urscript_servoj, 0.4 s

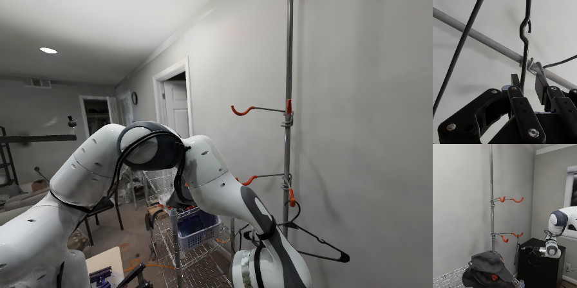R joints -22 43 -16 -116 118 93 -93, 642 -208 -24, 88 48 -3, -20 43 88, 25. Camera 135 -519 444, 59 79 -15, 80 -60 -4
servoj([-0.3917, 0.7566, -0.2854, -2.0260, 2.0649, 1.6176, -1.6229])
rq_move(183)

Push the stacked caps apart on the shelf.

servoj([-0.4131, 0.7505, -0.3029, -2.0458, 2.0230, 1.5745, -1.6361])
rq_move(185)
